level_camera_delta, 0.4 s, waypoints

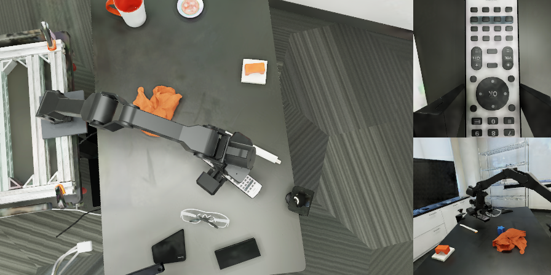R 71 1064 90, 30 92 -24, -62 0 -78, 47. Camera 1125, 0 98 18, 100 0 0

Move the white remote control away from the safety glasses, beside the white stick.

R475498644501474500487
